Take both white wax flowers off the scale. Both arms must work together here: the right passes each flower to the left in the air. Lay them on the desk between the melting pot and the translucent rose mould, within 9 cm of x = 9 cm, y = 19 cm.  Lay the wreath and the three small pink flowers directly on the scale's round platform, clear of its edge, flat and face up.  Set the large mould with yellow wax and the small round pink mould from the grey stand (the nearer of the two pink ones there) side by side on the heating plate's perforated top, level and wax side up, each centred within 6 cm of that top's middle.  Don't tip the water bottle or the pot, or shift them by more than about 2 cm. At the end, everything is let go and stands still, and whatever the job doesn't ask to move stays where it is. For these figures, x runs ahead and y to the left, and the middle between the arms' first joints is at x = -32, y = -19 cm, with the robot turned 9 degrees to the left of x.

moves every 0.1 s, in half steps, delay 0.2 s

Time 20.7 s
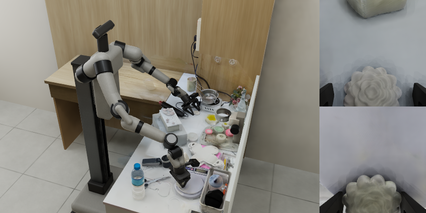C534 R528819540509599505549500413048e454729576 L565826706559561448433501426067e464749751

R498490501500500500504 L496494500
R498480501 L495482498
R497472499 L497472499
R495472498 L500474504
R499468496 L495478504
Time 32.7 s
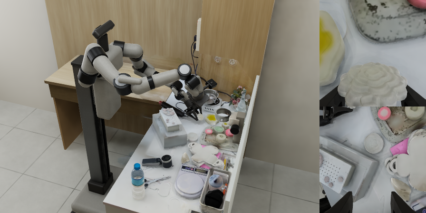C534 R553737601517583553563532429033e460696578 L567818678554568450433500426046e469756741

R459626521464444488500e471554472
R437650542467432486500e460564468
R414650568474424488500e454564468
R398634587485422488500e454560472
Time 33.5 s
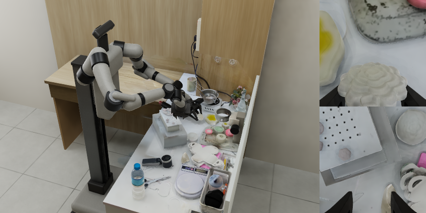C534 R525780626498594534600502503033e448712570 L567818678554568450432500426046e469756741

R496506495
R502502493
R502500493
R504500494
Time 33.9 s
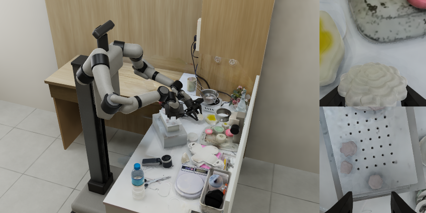C534 R521782629496593535600501509033e446714569 L567818678554568450432500426046e469756741

R504500494
R503500497
hold
hold
hold
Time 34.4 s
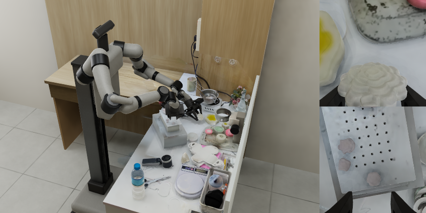C534 R521782629497594535600500509033e446714569 L567818678554568450432500426046e469756741

R501510502
R500522504
R499530509500500500495
R497532516501500502495
R497530520
R498530518
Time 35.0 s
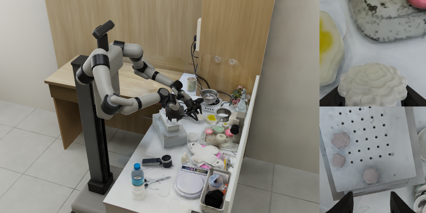C534 R522786628498594534600500508028e446716569 L567818678554568450432500426046e469756741

R499524515 L501510497
R499520513 L502522495
R499512513 L504530494500500500505
R498512511 L504528492
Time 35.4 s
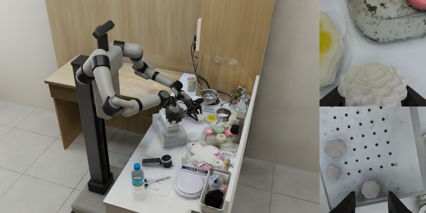C534 R522790630497594534600500507028e447719571 L567820678554568450433500426046e469756740

R498510511502498499494 L501522497500500500514
R497508510502498499494 L496518501
R497506510500498500485 L495512504500500500518
R496506508500500500488 L494508502500500500509
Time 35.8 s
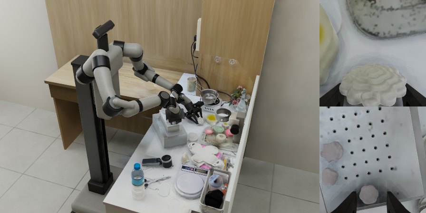C534 R522791630498594534600500508022e447719571 L567824677555567450433500426058e470758738

R498494507500500500493 L496494501500500500505
R498482507 L496482501
R497474503 L498472501
R497468503 L504472511
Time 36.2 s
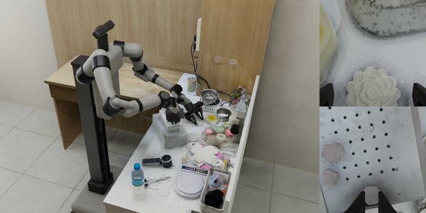C534 R522791631498594534600499508011e447719571 L566823675554566448432498427066e469758738

R497468497 L503476514504498500496
R499468496 L500476511
R501466497 L499474509
R501464497 L502474510
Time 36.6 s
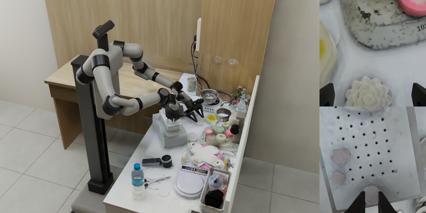C534 R522785631498594534600499508011e447717570 L567817675554566449432499427062e469756740

R499478498 L500488511
R499490498 L500498511
R497498497 L499504509
R496498500 L501502508
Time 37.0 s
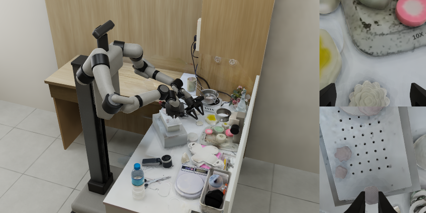C534 R522781631498594534600499508011e447715570 L567813676554566449432499427062e470755742

R496498500 L501502508
L501502508
L500500506
hold
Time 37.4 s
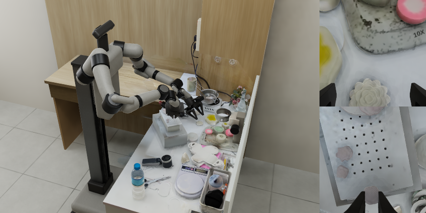C534 R522781631498594534600499508011e447715570 L567814676555567449432499426062e469755742

hold
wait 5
R516500490502504499500e503504501
R552500462500520494500e506514504
R599504421500538487500e512530509
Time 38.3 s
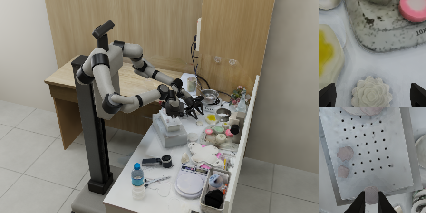C534 R522781631498594534600500507011e447715570 L567814677555567450433500426062e469755742

R627514381500556483500e516544513
R626528345501570485500e515556518
R603548315503580490500e515562522
R564572304508584497500e513564525
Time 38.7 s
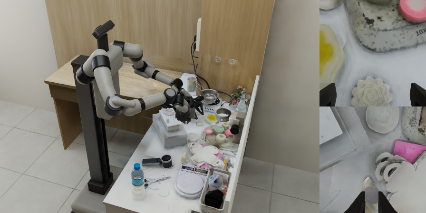C534 R546780607520593531595489470011e449721572 L567814677555567450433500426062e469755742

R516600307508584505500e507564525
R473618329509578512500e505562526
R445622369510564516500e501554525
R441608415509548514500e499542522
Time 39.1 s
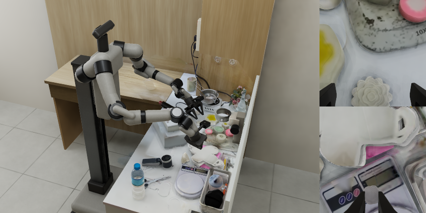C534 R553794565534592518561492422011e451731575 L567814677555567450433500426062e469755742

R457574458506530511500e501528515
R482536492504510505500e501514508
R502510506
R505500502
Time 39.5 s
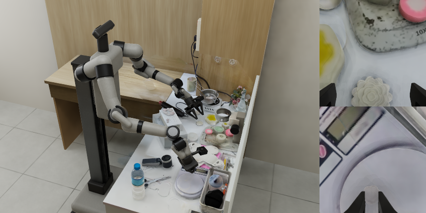C534 R543810552530594515541502409011e451737578 L567814677555567450433500426062e469755742

R507500502
R505500502
R506500504
hold
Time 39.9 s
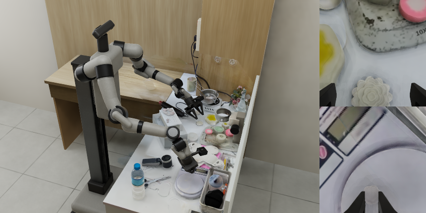C534 R543810553531594515541501409011e451737578 L567814677555567450433500426062e469755742

hold
hold
hold
hold
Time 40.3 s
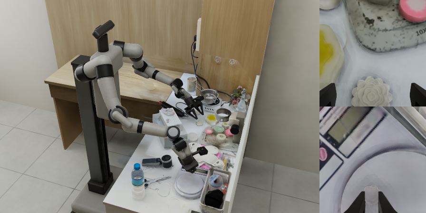C534 R544810553531594515542501409011e451737579 L567814677555567450433500426062e469755742

hold
R500508500
R500518500
R498524501
R498524501
R496524501
